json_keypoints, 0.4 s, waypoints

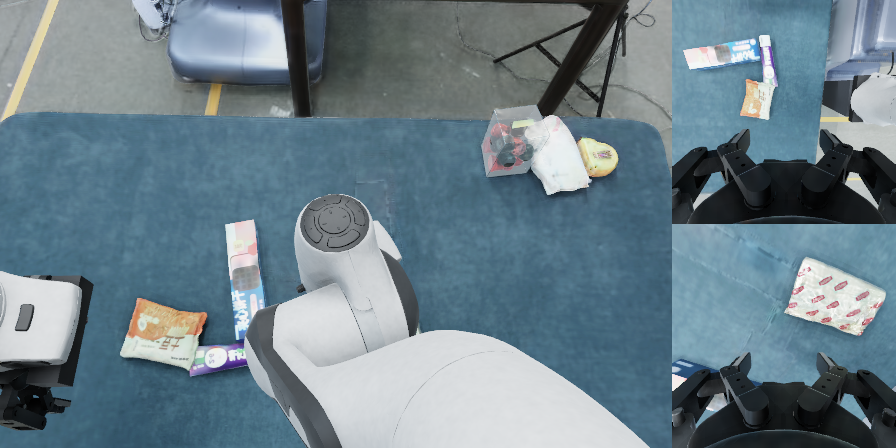R 432 -50 104, 0 0 -100, -88 -47 0, 82. L 324 252 308, -4 0 -100, -100 1 4, 85. Camera 242 -42 867, 39 -2 -92, -3 -100 1
{"right": {"points": [431.4, -50.1, 224.0, 476.6, -26.0, 104.1, 386.5, -73.8, 104.0]}, "left": {"points": [328.1, 251.7, 428.0, 271.2, 252.4, 310.1, 376.1, 251.0, 306.2]}}

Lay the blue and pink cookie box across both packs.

{"right": {"points": [466.2, 24.6, 225.0, 493.4, 68.0, 105.0, 437.3, -17.6, 105.0]}}
